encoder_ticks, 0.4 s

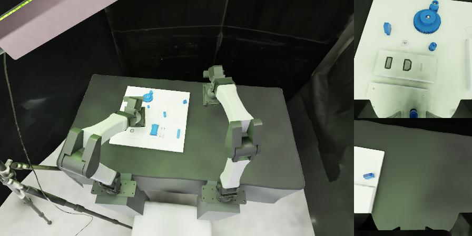R joints 10 104 90 -49 3 4, 401 -183 127, 46 4 -89, 10 -99 1, 40. L joints -16 85 46 -17 -11 -16, 319 183 37, 58 4 -81, 7 -100 0, 39. Camera -170 -43 932, 52 3 -86, 6 -100 1
2165,3229,3071,1489,2079,2089,40,1871,3012,2566,1860,1921,1863,39

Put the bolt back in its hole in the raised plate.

2132,3153,3027,1485,2079,2107,40,1871,3012,2566,1860,1921,1863,38
